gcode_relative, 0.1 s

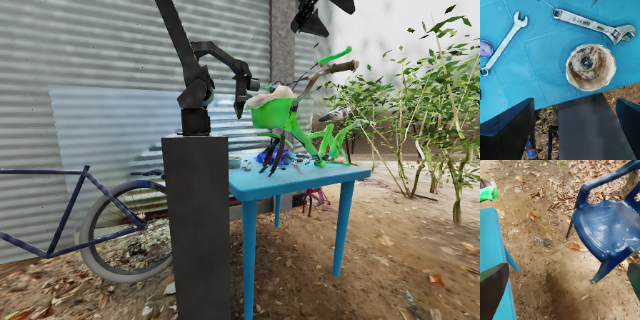R 340 -284 458, 74 -16 -65, -22 -98 -1, 86. L 251 235 273, -6 -2 -100, -18 -98 3, 61. Camera -13 -641 205, 29 94 -19, 96 -29 0

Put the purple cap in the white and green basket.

T1 G91 G1 X0.0 Y0.0 Z0.0 A0.0 B0.0 C0.0 S85.8
T2 G91 G1 X0.7 Y5.1 Z-3.5 A0.0 B0.5 C0.8 S61.3
